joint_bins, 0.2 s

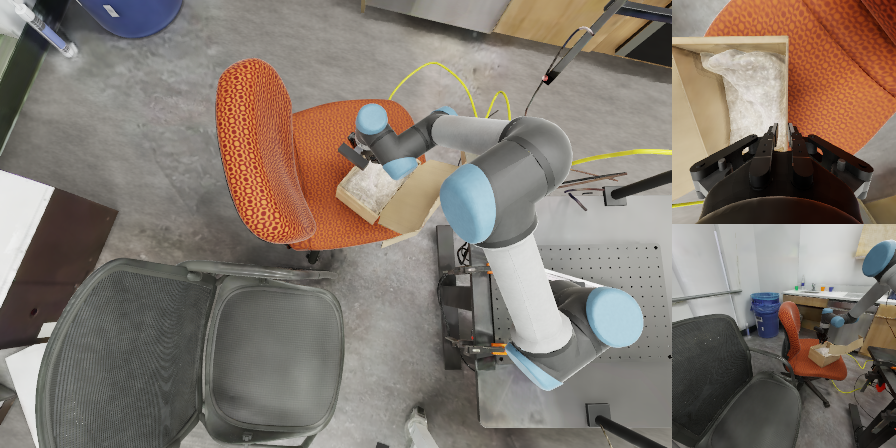R joints -237 -34 93 -149 -90 -107, 461 -476 624, -1 0 -100, 76 -65 -1, 17. Camera 557 -74 1868, 0 -15 -99, -100 2 0

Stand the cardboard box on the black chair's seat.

129 131 127 126 128 129 50
